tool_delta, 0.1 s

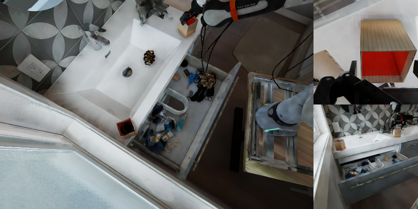R 166 671 684, -20 94 27, -80 0 -60, 88. Camera 751, -1 95 30, 100 1 0

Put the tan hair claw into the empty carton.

R512500465499501497499
